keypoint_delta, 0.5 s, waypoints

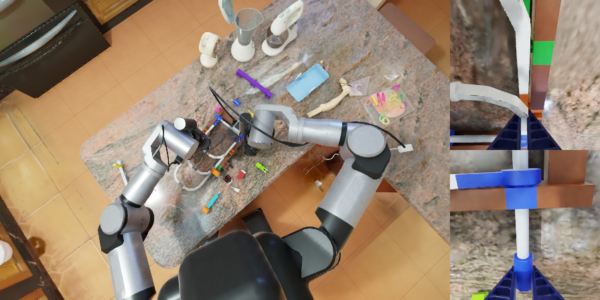R 130 933 170, 1 100 -2, 64 1 77, 16. L -85 911 216, 18 96 23, -78 0 62, 8. Camera 960, 0 99 17, 100 0 0

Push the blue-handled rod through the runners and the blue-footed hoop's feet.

R496500503510500512490500487 L500500500505500496493500505
